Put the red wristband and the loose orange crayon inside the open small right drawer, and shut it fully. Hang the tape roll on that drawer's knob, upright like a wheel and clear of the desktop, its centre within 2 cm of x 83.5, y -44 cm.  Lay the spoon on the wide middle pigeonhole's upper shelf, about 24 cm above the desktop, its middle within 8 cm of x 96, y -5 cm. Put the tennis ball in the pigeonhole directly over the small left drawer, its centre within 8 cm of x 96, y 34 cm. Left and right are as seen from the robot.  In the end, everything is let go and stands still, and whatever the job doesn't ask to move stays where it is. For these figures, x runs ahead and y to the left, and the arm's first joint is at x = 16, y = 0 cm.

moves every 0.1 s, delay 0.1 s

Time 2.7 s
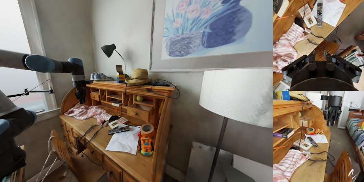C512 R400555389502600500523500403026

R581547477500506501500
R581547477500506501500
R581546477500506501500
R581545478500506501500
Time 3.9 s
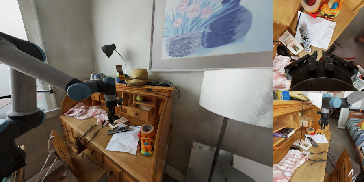C512 R459586375501600500509500400019

R582546477500506501500
R582546477501506501500
R582546478501506501500
R582546478501506500500
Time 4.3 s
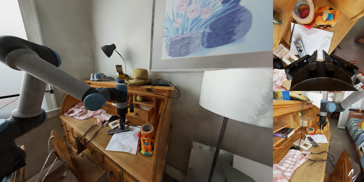C512 R479596371500600500504500400019

R582546478500506500500
R562536483500505500500
R542526487500503501500
R523516492
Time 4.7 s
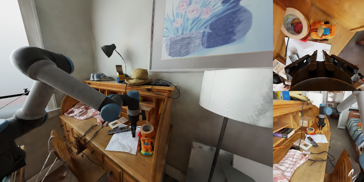C512 R498606366500600500500500400019

R510510495
R504506497
R501504497
R500503498
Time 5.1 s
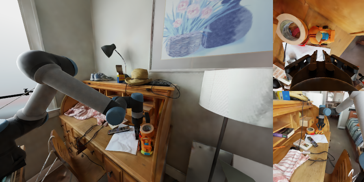C512 R502608365500600500499500400019

R499502499
hold
hold
hold
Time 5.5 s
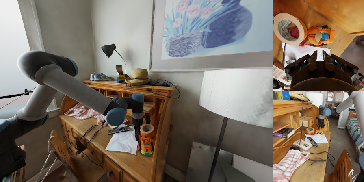C512 R502609365499600500498500400019

hold
R499510497
R500520493
R500529491500499499500
R500535490
R500535492
R500534494
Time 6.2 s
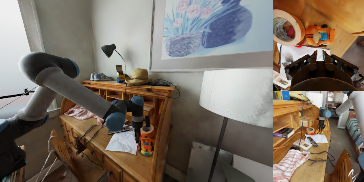C512 R502615363500600501499501400019

R500526497
R500518498
R499511499
R499506499
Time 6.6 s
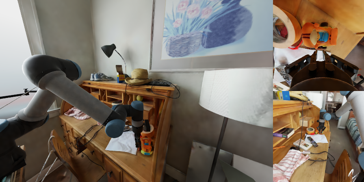C512 R503621362500600501499501400019

R499503500
hold
hold
hold
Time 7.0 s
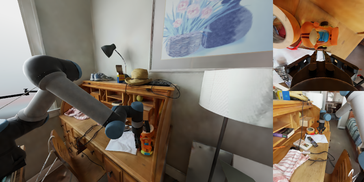C512 R502622362500600501499501400019

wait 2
R501500500
R501501500500499500500
R502502500
R502502500
R502503500
R502503500
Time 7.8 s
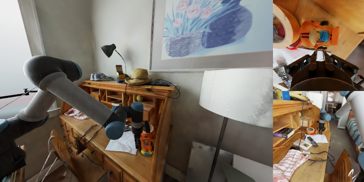C512 R502623362500600501500501400019

R502502500
R502502500
R502502500
R502502500
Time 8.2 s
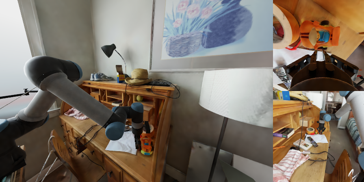C512 R502624362500600501500501400019

R502503500
R502503500
R502503500
R501503500
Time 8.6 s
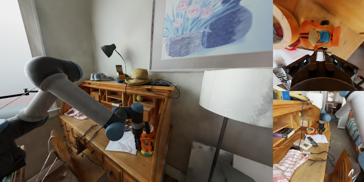C512 R503624362500600501500501400019

R500500500
hold
R500499500
hold
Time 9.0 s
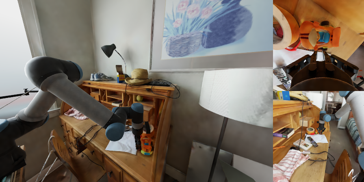C512 R503624362500600501500501400019

hold
R500501500
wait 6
R500501499
R500502498
R500502496
R500502494
R499502493
R499502492
R499502492
R498502491
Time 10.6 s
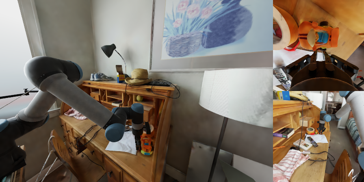C512 R503624361501600501500501400019

R498502491
R498502490
R498502490
R497502490
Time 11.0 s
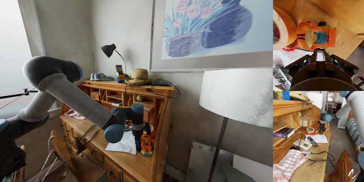C512 R503624359501600501500501400019

R497502490
R497502490
R497502490
R497501490
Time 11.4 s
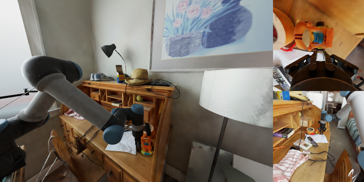C512 R503624358501600501500501400019

R497501490
R497502490
R497502490
R497501490
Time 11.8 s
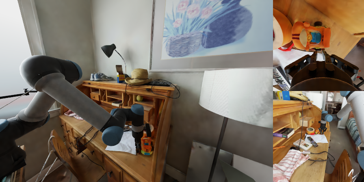C512 R503624356501600501500501400019

R497501490
R497501490
R498501490
R498502490
